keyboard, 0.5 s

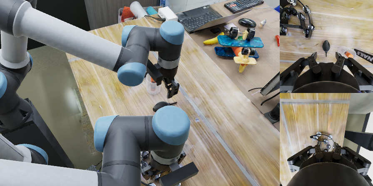R 62 674 223, -1 100 0, -90 -1 -43, 47. L 99 707 569, -1 100 0, -50 0 87, 70. Camera 866, 0 79 61, 100 0 0

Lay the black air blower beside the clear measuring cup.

L> x1
